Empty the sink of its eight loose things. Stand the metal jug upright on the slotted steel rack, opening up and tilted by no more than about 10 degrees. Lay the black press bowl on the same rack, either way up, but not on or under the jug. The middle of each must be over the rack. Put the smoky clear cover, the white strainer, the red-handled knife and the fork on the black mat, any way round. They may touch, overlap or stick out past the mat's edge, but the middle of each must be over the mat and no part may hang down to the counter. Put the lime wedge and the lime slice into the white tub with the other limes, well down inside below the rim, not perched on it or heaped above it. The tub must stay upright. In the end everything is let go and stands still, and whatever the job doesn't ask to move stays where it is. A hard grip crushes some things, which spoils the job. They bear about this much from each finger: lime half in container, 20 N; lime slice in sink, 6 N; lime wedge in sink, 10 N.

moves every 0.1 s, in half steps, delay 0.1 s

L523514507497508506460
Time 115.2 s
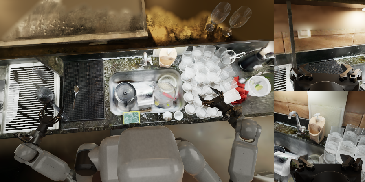C577 R605744308462557573588498547090e615714163 L384745287529526592596497471090e424765170

L546528516495514511460
L579544526490524519461e477462461
L599556532489532523480e459448453
L617568534487538527492
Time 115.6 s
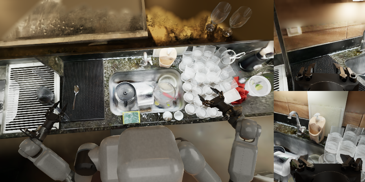C577 R605744308462557573588498547090e615714163 L394751291536533587591505460045e421762167

L620572537487538527500
L624568539489540527500e427462505
L624568539489540527500e413460520
L625570533486540529500
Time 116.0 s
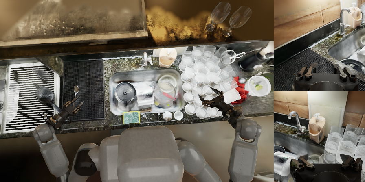C577 R605744308462557573588498547090e615714163 L420768300550551570573519434041e407754168

L627566533489540527500
L629560530493538525500
L630560526493534525500
L621554519493532525500
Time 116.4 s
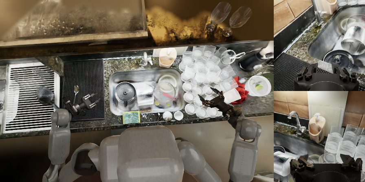C577 R605744308462557573588498547090e615714163 L445781306554566553550526417041e391749182

L611550513495530526500
L594552507496530530500
L582552502498532534500
L561558495497536540500
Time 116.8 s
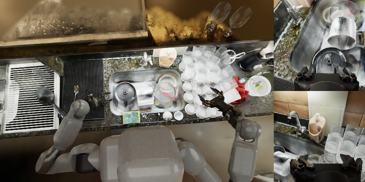C577 R605744308462557573588498547090e615714163 L463792308547579540525531409041e382749205

L545566491497540544500
L527572489496542548500e520520605
L516574486496542550500e528522598
L510576487496542550500
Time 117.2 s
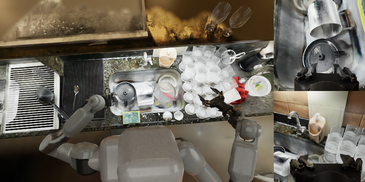C577 R605744308462557573588498547090e615714163 L468807306527592527487531406041e384752227

L503578488494542550500
L501574490495536544500
L498568496495528538500
L498560500495518526500
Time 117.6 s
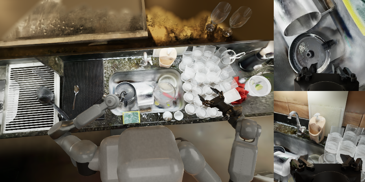C577 R605744308462557573588498547090e615714163 L468821304502598521455519413041e391755241

L500554504496510514500
L494530503499504506500
L498510502e497494508
Le495492507
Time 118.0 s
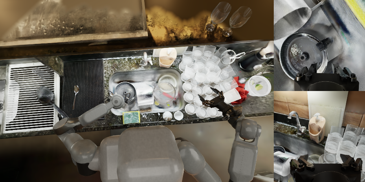C577 R605744308462557573588498547090e615714163 L468828304497598519450515415041e394756245

hold
L496502500
L496502500
hold
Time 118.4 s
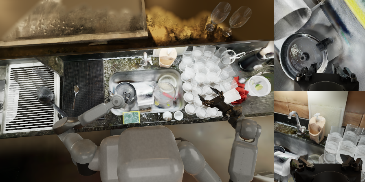C577 R605744308462557573588498547090e615714163 L468828305497598520450516415041e394756246

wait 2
L497534506
L495566509498502502500
L496582503494502501500
L497576506
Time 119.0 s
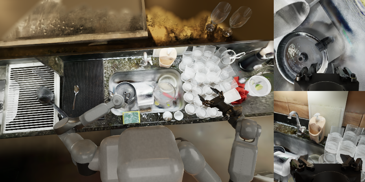C577 R605744308462557573588498547090e615714163 L467838307497598519449515415041e395757245

L495556505
L498540500
L504518500
L502510496
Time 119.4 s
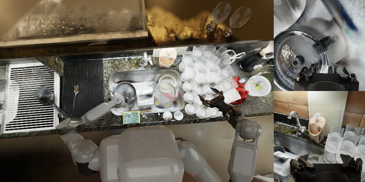C577 R605744308462557573588498547090e615714163 L467845308497598519449515415041e397759244

L497508494
L497508494
L497508494
L497508494
L497508494
L497508494
L497508494498502502460
L497508494498502502460
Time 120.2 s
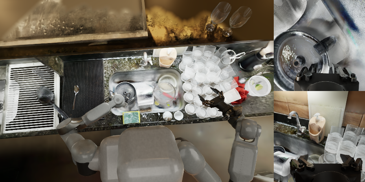C577 R605744308462557573588498547090e615714163 L467845308497598519449515415035e397759245

L499506494498500502471
L499506494498500502487
L499506492498500500487
L499506492498500500487
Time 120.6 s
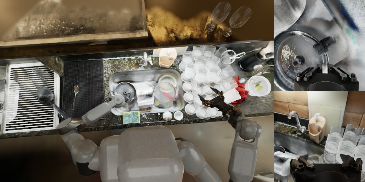C577 R605744308462557573588498547090e615714163 L467845308497598519449515416014e397760245

L499506492
L499504492
L499504492
L499504492
L499504492
L499504492
L499504492
L499504492
L498482496
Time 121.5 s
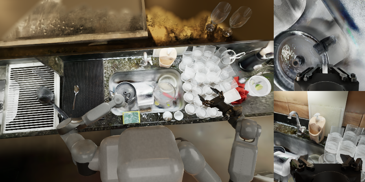C577 R605744308462557573588498547090e615714163 L467845308497598519449515416014e397759245

L498460498
L507434513503496492490
L517416528508490485500
L519422526509486479500
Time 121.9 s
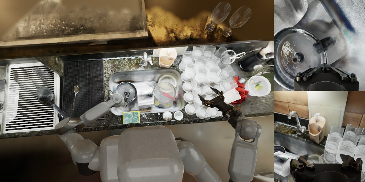C577 R605744308462557573588498547090e615714163 L467836308500598518452516414003e395757244

L520434521507484473500
L511464511506490483498
L503484506502496496498
L506494501
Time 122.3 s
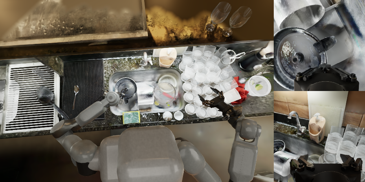C577 R605744308462557573588498547090e615714163 L469828310510597521461523411003e392756242

L507494505
L503494506
L503494506
L503496504
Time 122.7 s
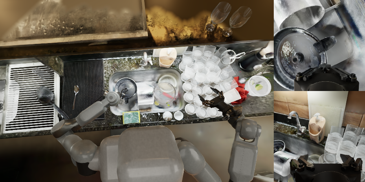C577 R605744308462557573588498547090e615714163 L470828311510597521461523411003e392756242

L504496502
hold
hold
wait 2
L503472494506492487498
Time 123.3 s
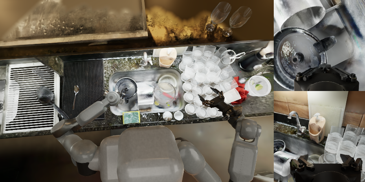C577 R605744308462557573588498547090e615714163 L470827311510597522461524411003e391756240

L505444489509482475498
L510414485509474459498
L526394487510468447498
L511382491508464447498e482500383
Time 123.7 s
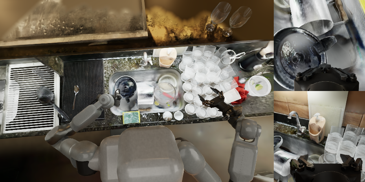C577 R605744308462557573588498547090e615714163 L474812309532589532486537408003e386754227

L504378484502464446498e498506379
L467390486499464456498
L435404486496466469498
L401432488494470485498
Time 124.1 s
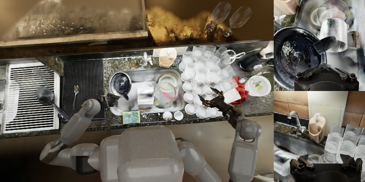C577 R605744308462557573588498547090e615714163 L472791307549577540518536408003e383752208

L383452486493474495498e487462422
L369472484491476505498e495464425
L367480480493478509498
L360488475493478511498
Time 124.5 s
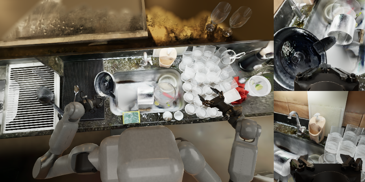C577 R605744308462557573588498547090e615714163 L445781303542579545537530412003e381744191

L354492472492476513498
L353498468492476513498
L355500462492476513498
L356502456490476513498
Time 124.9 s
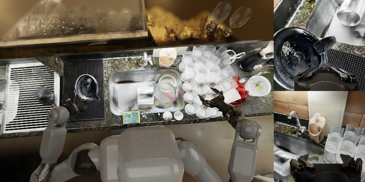C577 R605744308462557573588498547090e615714163 L417780296528584546548529417003e383738178

L357502452490476513498e506458448
L359504449488476513498e502448452
L360506443486476514498
L362506439486476514498
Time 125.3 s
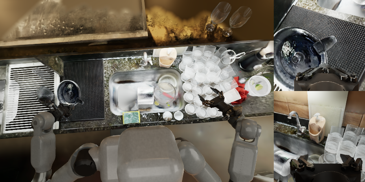C577 R605744308462557573588498547090e615714163 L389781286512590542558528424003e385731169

L363506435486474512498e500452468
L365508433484474512498e491440473
L365510429480476514498
L368512428480476514498
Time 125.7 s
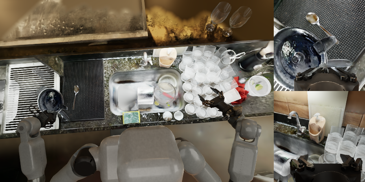C577 R605744308462557573588498547090e615714163 L362782273497594533568526432003e385723164

L370512428480474514498
L381518433478474512498e475438503
L393522439478474512498e471432511
L416532448478478512498
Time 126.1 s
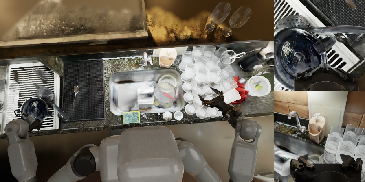C577 R605744308462557573588498547090e615714163 L338785260483597518578524442003e382715165

L436542460483480508498
L468544478487488505498
L486542486492494503498e486484514
L497524496e493486507
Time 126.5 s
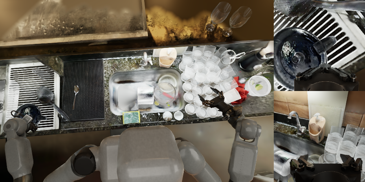C577 R605744308462557573588498547090e615714163 L330793255478597508582523448003e378711168

L498510496
hold
hold
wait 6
L500500500500500500538
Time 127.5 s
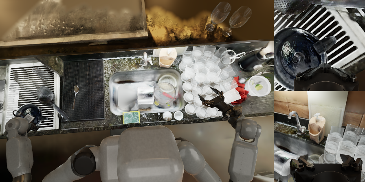C577 R605744308462557573588498547090e615714163 L330794255478597507582522447003e378709168

L500500500500500500538
L500498500500500500531
L500496500500500500511
L504470498
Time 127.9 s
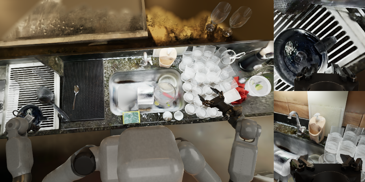C577 R605744308462557573588498547090e615714163 L330794255478597507582522447040e378709168

L506444499
L533426514517506496500
L558422523529512491500e543500445
L596456540537514490500e556514434
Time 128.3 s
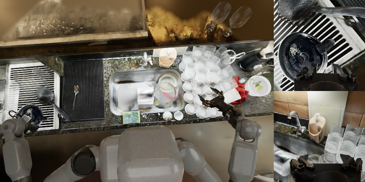C577 R605744308462557573588498547090e615714163 L336781257482597517581524447040e382711163

L618490555541516493500
L638514559537520490500
L638518561535520490500
L640520561533518492500
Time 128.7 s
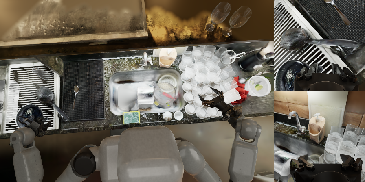C577 R605744308462557573588498547090e615714163 L357781267489591541577534446040e393717153

L640520559531518490500
L644520562527520489500
L640520559524520489500
L642518557520522486500
